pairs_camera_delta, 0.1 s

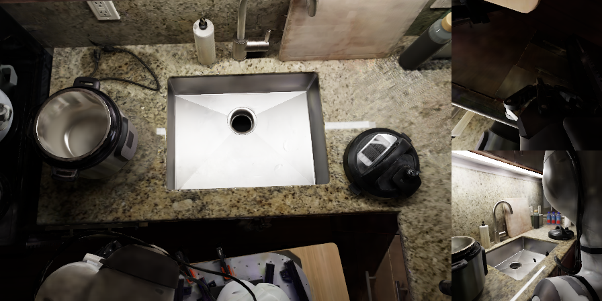R -367 302 1047, 6 -35 94, -90 39 20, 0. Camera 989, 0 -23 -97

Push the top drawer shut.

position x=-7 y=-35 z=+16 rotation rx=+4.4 ry=-0.1 rz=+0.2
